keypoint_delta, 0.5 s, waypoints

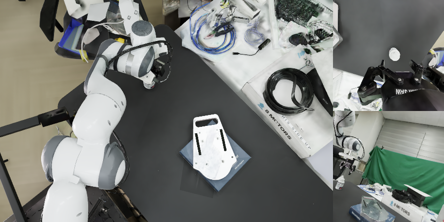R -77 1198 516, 0 100 -2, -90 1 44, 89. Camera 1354, 0 96 27, 100 0 0

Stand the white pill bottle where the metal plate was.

R500498500505501502496500505
